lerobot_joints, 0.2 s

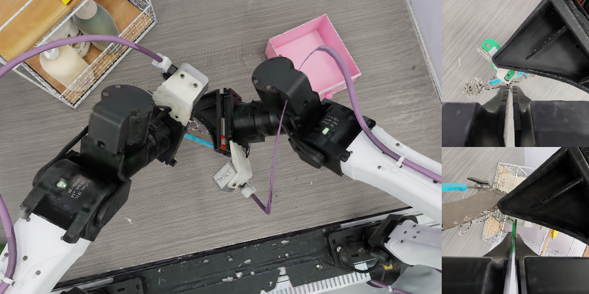R joints 36 87 58 -4 -38 -110, 317 20 217, 17 89 -42, 12 41 91, 4. L joints -39 83 71 -32 8 5, 293 45 211, 47 -55 -69, -75 -66 2, 3. Camera 141 5 764, 18 -4 -98, -22 -98 0
{"right_j1.pos": 35.8, "right_j2.pos": 86.5, "right_j3.pos": 57.9, "right_j4.pos": -4.1, "right_j5.pos": -38.0, "right_j6.pos": -109.7, "right_grip.pos": 5, "left_j1.pos": -39.0, "left_j2.pos": 83.2, "left_j3.pos": 71.5, "left_j4.pos": -32.1, "left_j5.pos": 7.7, "left_j6.pos": 5.5, "left_grip.pos": 3}

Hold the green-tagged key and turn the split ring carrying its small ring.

{"right_j1.pos": 35.8, "right_j2.pos": 86.8, "right_j3.pos": 58.5, "right_j4.pos": -4.3, "right_j5.pos": -38.0, "right_j6.pos": -110.0, "right_grip.pos": 0, "left_j1.pos": -39.5, "left_j2.pos": 82.8, "left_j3.pos": 72.1, "left_j4.pos": -34.6, "left_j5.pos": 7.1, "left_j6.pos": 7.0, "left_grip.pos": 0}
